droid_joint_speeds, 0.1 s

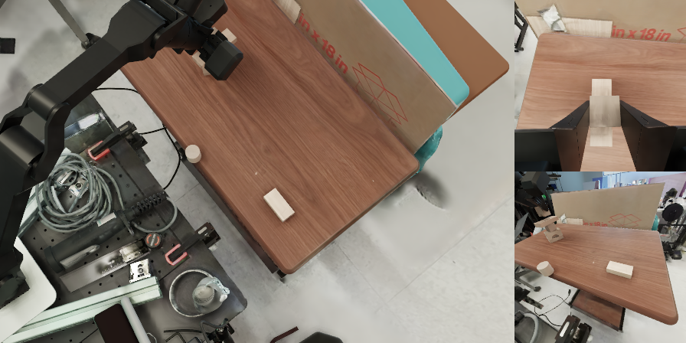R joints 16 133 121 -45 3 6, 562 149 127, 53 9 -84, 16 -99 -1, 26. Camera 317 -337 1115, 16 22 -96, 82 -58 0

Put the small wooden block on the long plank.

[0.00, 0.00, 0.00, 0.00, 0.00, 0.00, 0.77]
